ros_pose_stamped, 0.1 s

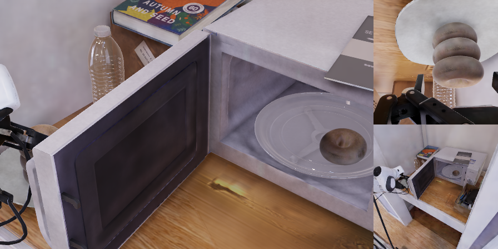R 576 304 87, 69 14 -71, -20 98 0, 88. Camera 117 -334 641, 66 48 -57, 59 -81 0
pose: {position: {x: 0.5758, y: 0.3039, z: 0.0872}, orientation: {x: -0.093, y: 0.921, z: 0.036, w: 0.378}}
gripper: {position: 0.0880}

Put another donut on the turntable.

pose: {position: {x: 0.6013, y: 0.3133, z: 0.0711}, orientation: {x: -0.093, y: 0.918, z: 0.038, w: 0.385}}
